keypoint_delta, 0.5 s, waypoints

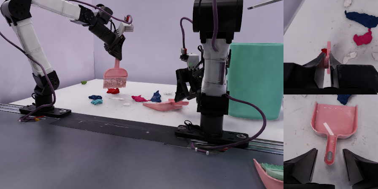R 156 214 881, -56 49 67, 78 2 62, 58. L -99 83 1131, 65 57 50, 34 37 -86, 8. Camera 280, 0 23 97, 100 0 0

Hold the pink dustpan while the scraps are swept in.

R496530508499502500508501504 L500500500497497507503503493
